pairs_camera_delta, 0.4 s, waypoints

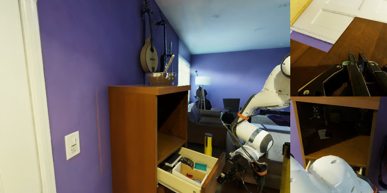R 365 406 681, -83 48 -28, -33 -83 -44, 13. Camera 642, -2 -99 -12

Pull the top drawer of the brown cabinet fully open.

position x=+24 y=+12 z=+2 rotation rx=+2.3 ry=+0.6 rz=-2.5 grip=-13
